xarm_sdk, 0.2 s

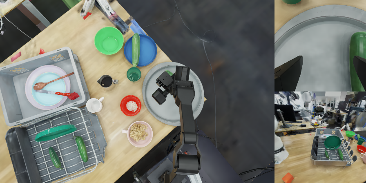R 357 -293 96, 39 0 -92, 5 -100 2, 63. Camera 331 -94 1054, 9 -8 -99, -65 -76 0
arm.set_servo_cartesian([357.1, -293.3, 96.0, 178.5, -23.2, 3.5])
arm.set_gripper_position(620)

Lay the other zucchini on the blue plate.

arm.set_servo_cartesian([326.7, -330.4, 88.3, 174.6, -26.3, 7.1])
arm.set_gripper_position(623)
